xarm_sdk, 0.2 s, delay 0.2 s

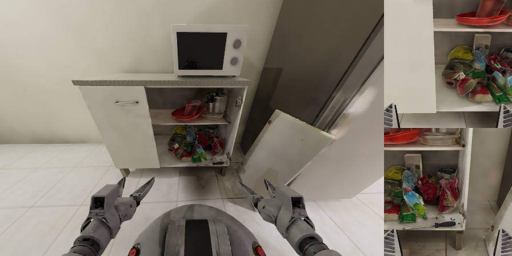R 332 -256 351, 92 1 -39, 1 -100 0, 119. L 335 256 370, 94 0 -35, -1 -100 0, 119. Base. Camera 38 24 813, 86 -1 -51, -1 -100 0
right.set_servo_cartesian([332.0, -256.0, 351.4, 179.6, -67.3, 1.2])
right.set_gripper_position(843)
left.set_servo_cartesian([335.3, 255.8, 369.5, -179.5, -69.3, -0.7])
left.set_gripper_position(845)
base.move(0.0, 0.0, 0.0)

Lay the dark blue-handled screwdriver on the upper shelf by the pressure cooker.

right.set_servo_cartesian([332.0, -256.0, 351.5, 179.6, -67.3, 1.3])
left.set_servo_cartesian([335.3, 255.8, 369.7, -179.5, -69.3, -0.7])
base.move(19.9, -4.4, 0.0)
